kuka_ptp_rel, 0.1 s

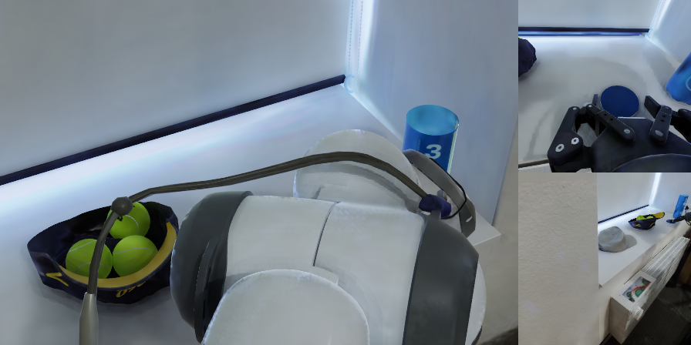R joints -34 57 -3 -88 122 141 33, 689 -400 20, 89 1 -45, 1 -100 1, 88. Camera -123 -2 919, 73 -24 -64, -32 -95 0

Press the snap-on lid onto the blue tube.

PTP_REL {A1 0.15, A2 0.31, A3 0.03, A4 0.55, A5 -0.05, A6 0.23, A7 0.24}
